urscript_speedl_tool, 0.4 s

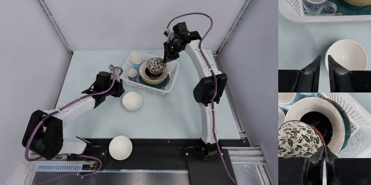R 139 670 617, -41 82 41, 90 28 33, 3. L -117 738 457, 45 60 66, 88 -17 -45, 16. Camera 856, -2 86 51, 100 2 0

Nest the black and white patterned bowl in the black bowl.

speedl(in_tool([-0.002, 0.004, 0.010, 0.01, -0.01, -0.01]), a=5) # right
rq_move(255) # right
speedl(in_tool([-0.004, 0.000, -0.001, -0.01, 0.00, 0.01]), a=5) # left
rq_move(209) # left
